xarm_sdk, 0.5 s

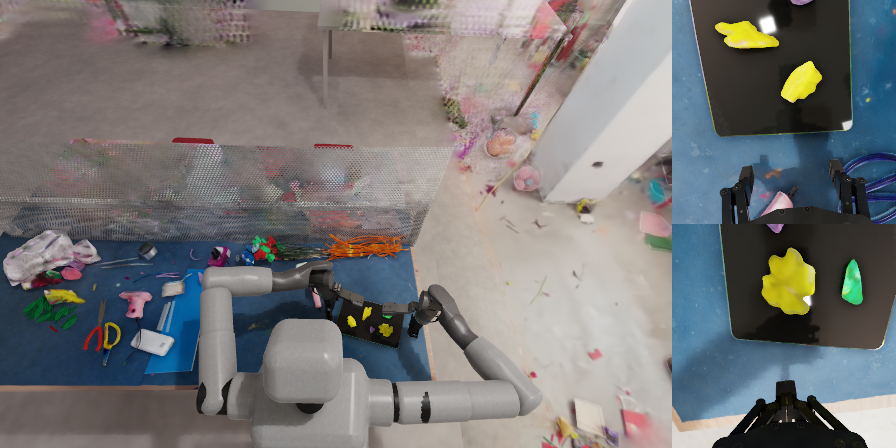R 279 -336 56, -9 10 -99, 98 -15 -10, 0. L 355 -44 68, -5 -20 -98, -97 23 0, 72. Camera -98 -42 1300, 57 0 -82, 4 -100 2
right.set_servo_cartesian([278.8, -335.8, 56.2, -174.2, -4.6, 80.9])
right.set_gripper_position(0)
left.set_servo_cartesian([355.2, -43.8, 67.6, 179.9, -11.6, -103.5])
left.set_gripper_position(850)

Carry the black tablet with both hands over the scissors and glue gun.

right.set_servo_cartesian([279.4, -336.7, 56.3, -174.1, -4.0, 81.2])
left.set_servo_cartesian([354.6, -43.2, 62.3, 179.8, -11.4, -103.5])
